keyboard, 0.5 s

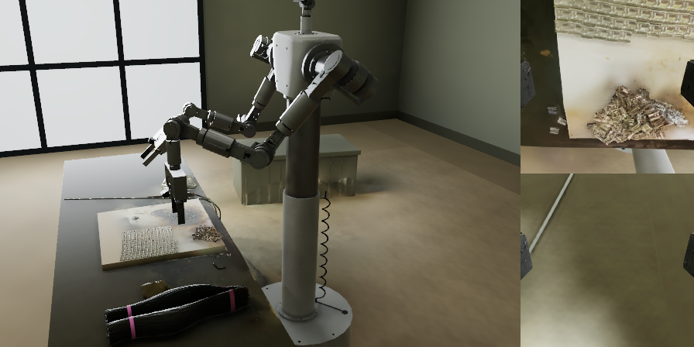R -541 754 2260, -70 69 -21, -32 -3 95, 94. L -291 756 1646, 1 100 0, -35 0 94, 94. Base. Camera 898, 0 34 94, 100 0 0

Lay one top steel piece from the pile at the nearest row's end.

L> d36 f20 w29 j1
